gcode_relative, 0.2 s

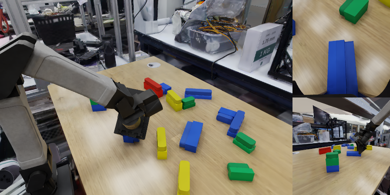R 298 64 27, 25 61 -75, 81 -56 -19, 53. Camera 161 -406 514, 34 76 -55, 90 -43 -5

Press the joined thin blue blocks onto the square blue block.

G91 G1 X6.2 Y7.3 Z15.4 A-4.5 B-5.6 C2.6 S11.7
